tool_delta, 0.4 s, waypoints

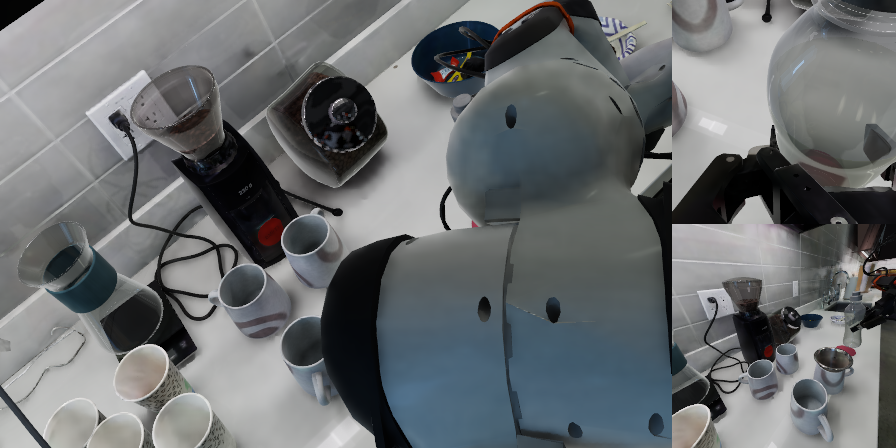R -8 713 632, -65 67 37, 48 -1 88, 61. Camera 846, -25 75 62, 95 31 0

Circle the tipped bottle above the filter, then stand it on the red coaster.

R513459482502446490460
